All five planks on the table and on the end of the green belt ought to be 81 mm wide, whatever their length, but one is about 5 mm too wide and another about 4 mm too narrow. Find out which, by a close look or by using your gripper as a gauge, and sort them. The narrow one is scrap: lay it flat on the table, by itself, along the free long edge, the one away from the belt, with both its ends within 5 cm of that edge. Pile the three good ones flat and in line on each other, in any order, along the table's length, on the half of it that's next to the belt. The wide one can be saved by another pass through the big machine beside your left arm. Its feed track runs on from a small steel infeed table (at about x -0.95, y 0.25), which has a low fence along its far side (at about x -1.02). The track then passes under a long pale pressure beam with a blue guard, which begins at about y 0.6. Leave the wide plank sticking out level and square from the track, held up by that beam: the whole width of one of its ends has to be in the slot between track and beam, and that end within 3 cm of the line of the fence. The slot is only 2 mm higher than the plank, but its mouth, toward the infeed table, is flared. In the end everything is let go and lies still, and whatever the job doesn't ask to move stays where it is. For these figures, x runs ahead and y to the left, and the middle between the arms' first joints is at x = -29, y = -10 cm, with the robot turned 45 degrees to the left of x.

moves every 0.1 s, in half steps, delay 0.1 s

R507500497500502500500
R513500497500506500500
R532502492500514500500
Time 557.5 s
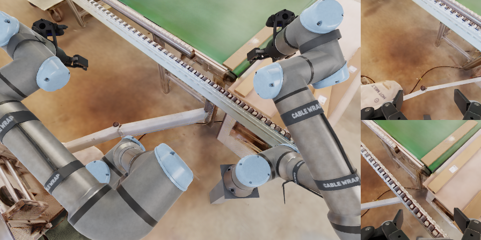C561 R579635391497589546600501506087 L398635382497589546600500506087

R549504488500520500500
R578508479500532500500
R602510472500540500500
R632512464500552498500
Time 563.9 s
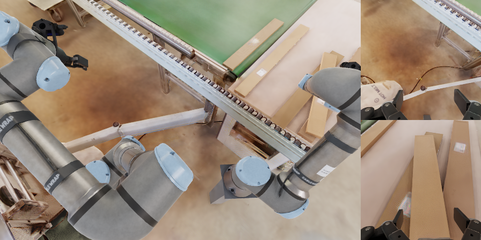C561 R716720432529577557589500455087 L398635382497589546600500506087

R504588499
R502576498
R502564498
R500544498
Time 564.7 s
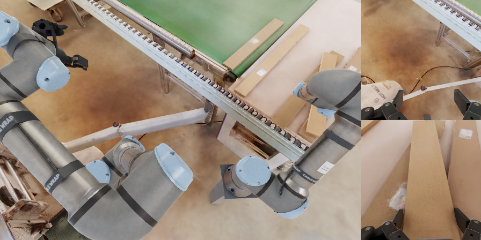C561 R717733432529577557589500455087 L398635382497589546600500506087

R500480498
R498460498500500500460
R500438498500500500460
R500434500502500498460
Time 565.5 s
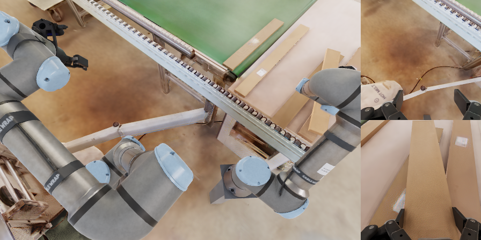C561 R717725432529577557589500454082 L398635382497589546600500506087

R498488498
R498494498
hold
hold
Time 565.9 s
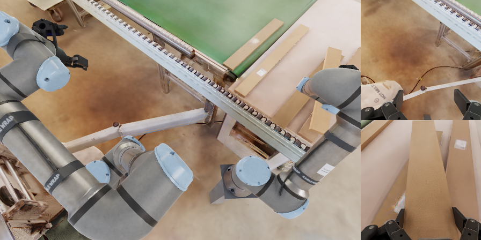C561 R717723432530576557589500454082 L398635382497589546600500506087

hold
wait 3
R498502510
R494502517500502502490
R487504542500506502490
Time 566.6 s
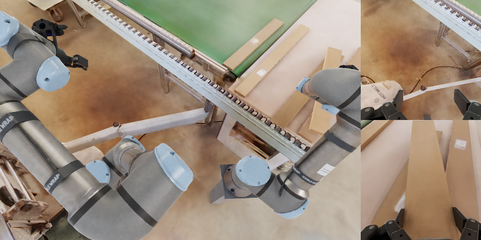C561 R717723432530576557589500454082 L398635382497589546600500506087

R479504565498508500490
R467504601500514500490
R458506628500516500490
R445508660500522500490
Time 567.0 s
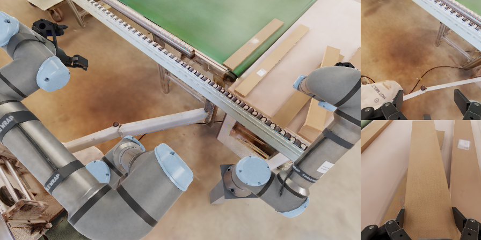C561 R714724438531577556587500451082 L398635382497589546600500506087

R436508683500524500490
R432508694500526500490
R429508700500526500490
R433508688500524500490
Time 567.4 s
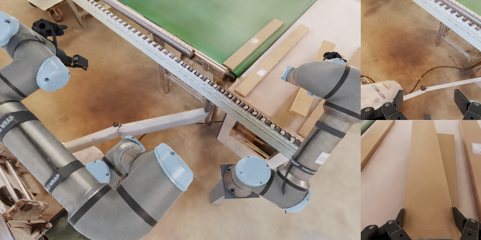C561 R708726458536577553582500443082 L398635382497589546600500506087

R438508675500524498490
R447514648500520498490
R454520625500518498490
R467532591500512500490
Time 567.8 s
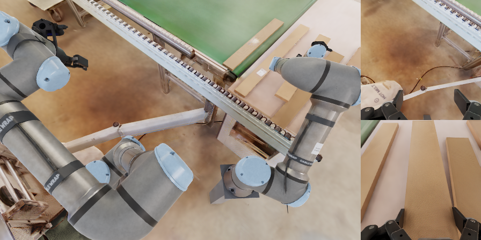C561 R700727479541577549576500435082 L398635382497589546600500506087

R477542565500508500490
R486550540
R493554523
R495548513
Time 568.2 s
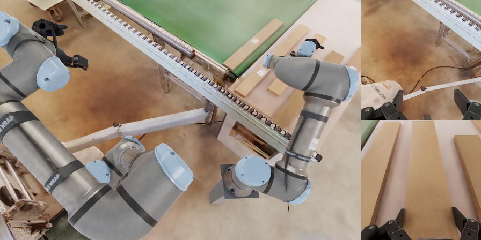C561 R697732488543577547574500432082 L398635382497589546600500506087

R498538510
R499524506
R501514506
R501506504500500500514
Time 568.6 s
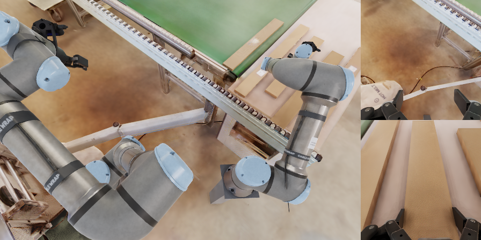C561 R697737488543577547573500432082 L398635382497589546600500506087

R501502504500500500505
R501500504500500498505
R501498504500500498505
R499498504500500500505
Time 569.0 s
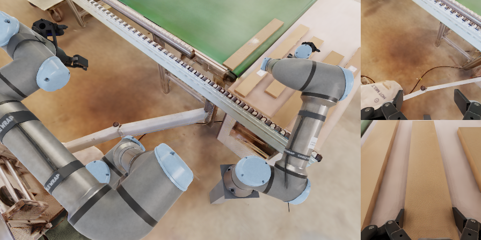C561 R697738489543577547573500432085 L398635382497589546600500506087

hold
hold
hold
hold
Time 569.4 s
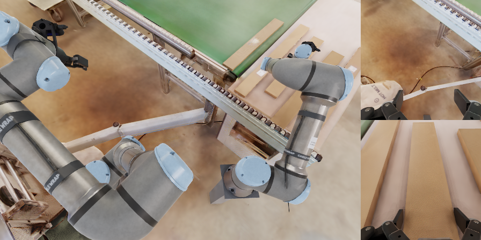C561 R697737489544577547573500432087 L398635382497589546600500506087

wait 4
R502490498
R502480498
R506460493
R510440490
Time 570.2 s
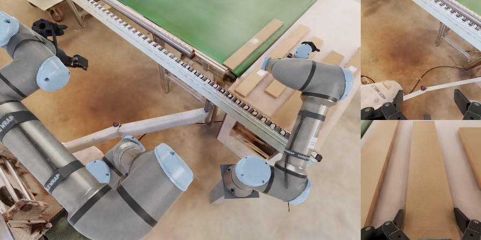C561 R696737489543577547573500432087 L398635382497589546600500506087

R526440473
R540446455
R566458428
R587466405
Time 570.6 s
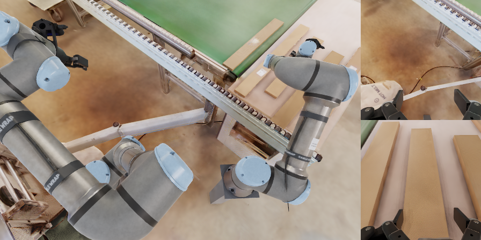C561 R699731487543577547573500432087 L398635382497589546600500506087

R608472383
R623474368
R634476356
R639476351
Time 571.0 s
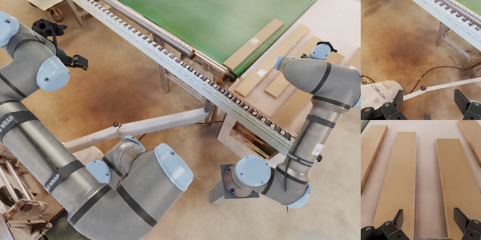C561 R711727474543577547573500432087 L398635382497589546600500506087

R641476347
R639476347
R631478357
R621480368
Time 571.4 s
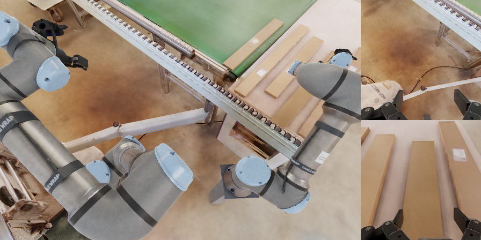C561 R728725457543577547573500432087 L398635382497589546600500506087

R603484386
R587486403
R568486428
R552486447
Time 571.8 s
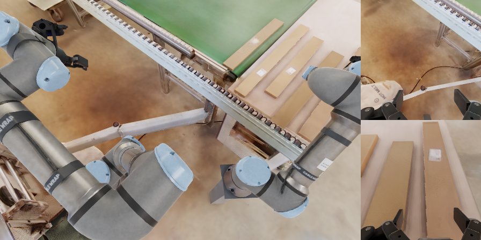C561 R740723442543577547573500432087 L398635382497589546600500506087

R533488466
R520490480
R512492490
R507494495
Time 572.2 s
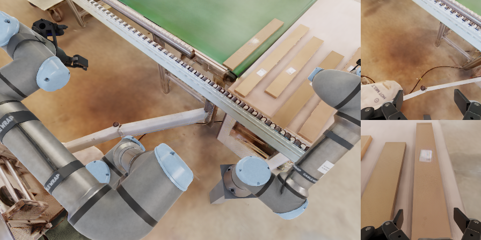C561 R745723437543577547573500432087 L398635382497589546600500506087

R504494499
R502494500
hold
hold
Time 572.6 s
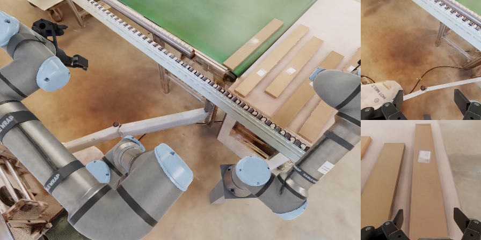C561 R746722437543577547573500432087 L398635382497589546600500506087

hold
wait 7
R502514500
R505524503
R513552509
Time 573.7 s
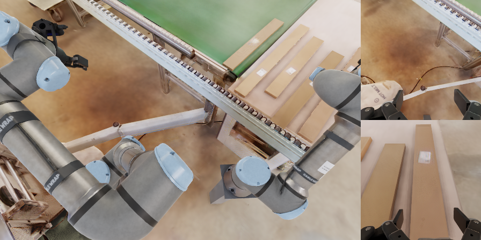C561 R746722437543577547573500432087 L398635382497589546600500506087

R520578514
R520588514
R516592509
R511580506
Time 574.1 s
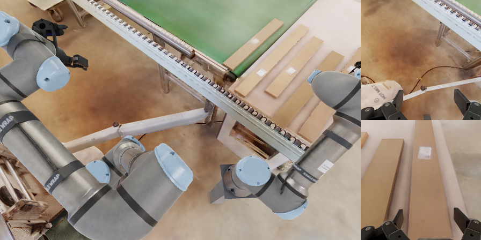C561 R747729439543577547573500432087 L398635382497589546600500506087

R505566503
R504546501
R502528500
R502514500500502498460
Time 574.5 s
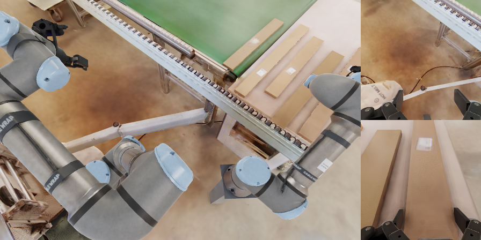C561 R748737439543577547573500432087 L398635382497589546600500506087

R502506500500502498460
R502496500500502500460
R500490500
R500474500500500500460
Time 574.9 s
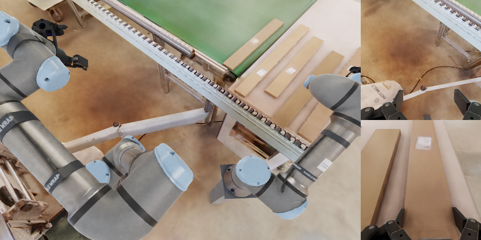C561 R749738439544577547573500431082 L398635382497589546600500506087

R500456498500500500460
R500442498500498500460
R500434500
R500444500
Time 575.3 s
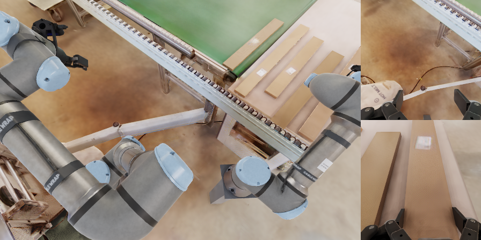C561 R749734439544577546573500431082 L398635382497589546600500506087

R500454500
R500468498
R500478498
R502484498
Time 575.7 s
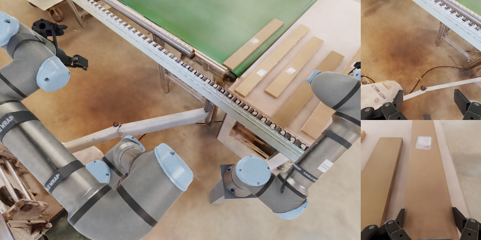C561 R748730439544577546573500432082 L398635382497589546600500506087

R502488498
R500490498
R500492500
R500494500
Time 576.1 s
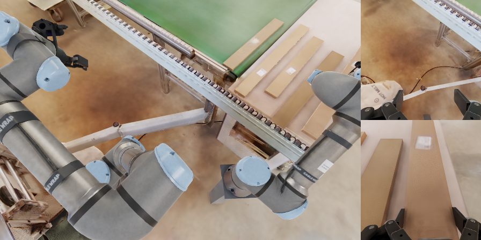C561 R748728439544577547573500432082 L398635382497589546600500506087

hold
hold
hold
hold
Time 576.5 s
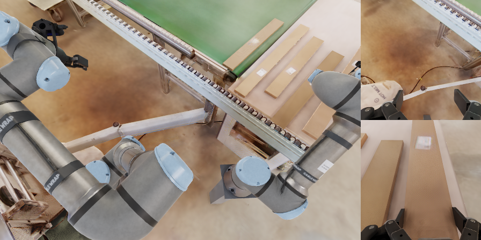C561 R748728439544577547573500432082 L398635382497589546600500506087

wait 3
R495502505
R487502512
R470500529
R454500546
R429496569
R410492590
R385492611
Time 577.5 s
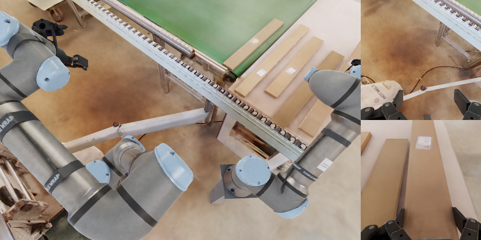C561 R743728444543577547573500432082 L398635382497589546600500506087

R370490629
R357490640
R350490647
R350490645
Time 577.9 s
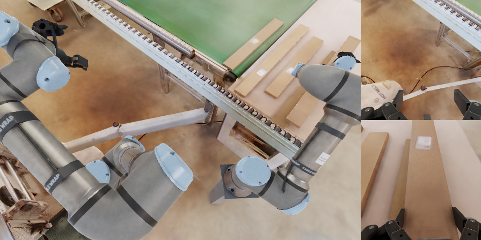C561 R729727458544577547573500432082 L398635382497589546600500506087

R350492643
R363490631
R375488623
R393496605
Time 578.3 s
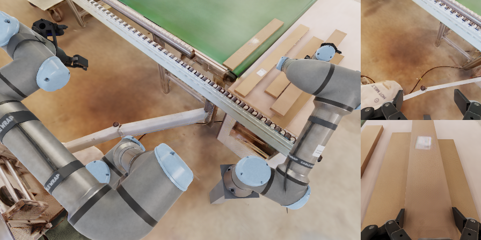C561 R711727475543577547573500432082 L398635382497589546600500506087

R410502590
R433512568
R451520551
R471528533
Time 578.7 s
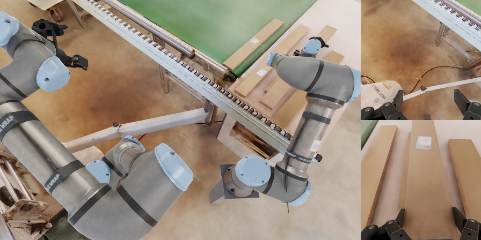C561 R700727486544577547573500432082 L398635382497589546600500506087

R483536521
R491532513
R496528509
R499520506
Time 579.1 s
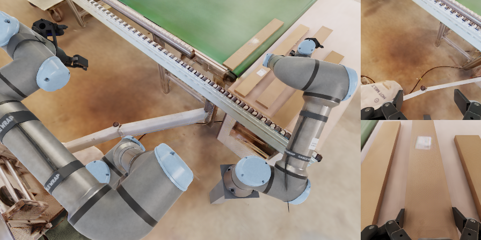C561 R697731488543577546573500432082 L398635382497589546600500506087

R501512506
R501506504502500498514
R501502504502500498505
R501500504502500498505
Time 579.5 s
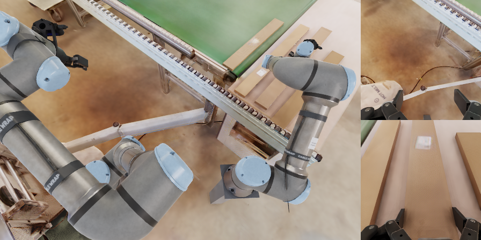C561 R697733489544577547573500432082 L398635382497589546600500506087

R501500504500500498505
R500500502500500500505
hold
hold
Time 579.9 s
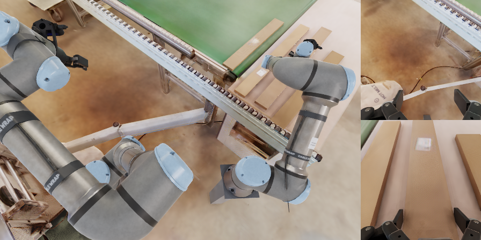C561 R697733489544576547573500432087 L398635382497589546600500506087

hold
R500492500
R500480500
R493460505
R485440511
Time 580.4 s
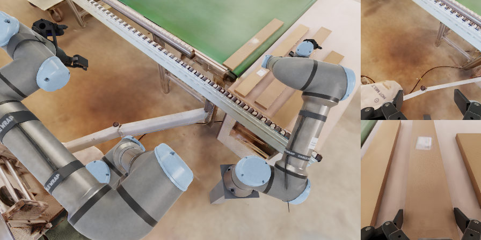C561 R697733489544577547573500432087 L398635382497589546600500506087

R463438529
R444444544
R412454570
R386464589
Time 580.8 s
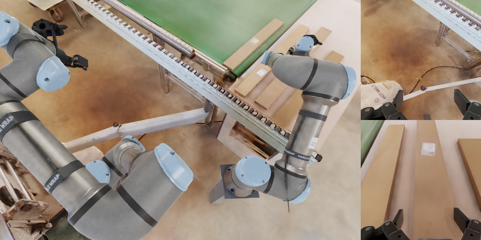C561 R693727492544577547573500432087 L398635382497589546600500506087

R362468607500502500500
R345470619
R336476626
R328478630500504500500
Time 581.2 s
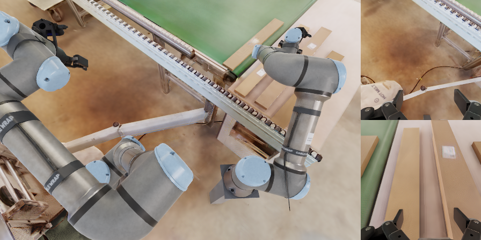C561 R678723504544577547573500432087 L398635382497589546600500506087

R328478630
R327478630
R338480622
R348482616
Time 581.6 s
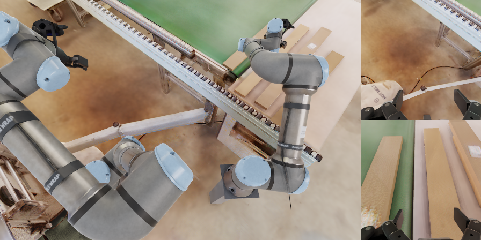C561 R657720520544577546572500431087 L398635382497589546600500506087

R370484598
R389486585
R416488562
R437492546
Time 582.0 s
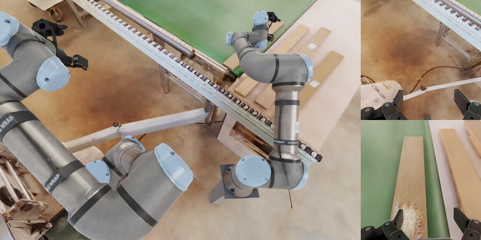C561 R641719532544577546572500431087 L398635382497589546600500506087

R461494529
R478496518
R488498508
R495498503
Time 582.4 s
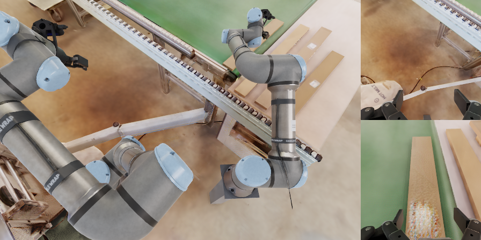C561 R635718537544577546572500431087 L398635382497589546600500506087

hold
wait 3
R500510502
R500520502
R501548504
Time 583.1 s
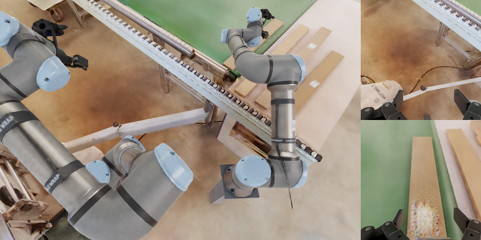C561 R634718537545577546572500431087 L398635382497589546600500506087

R501572506
R501582506
R501586506
R499574504
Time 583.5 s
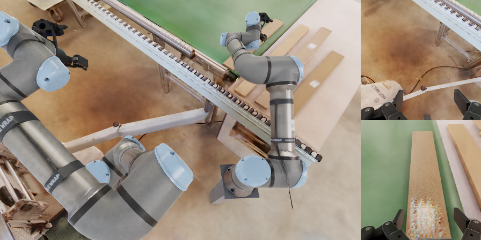C561 R634725538545577546572500431087 L398635382497589546600500506087

R500562502
R500542502
R500526500
R500514500500500500460
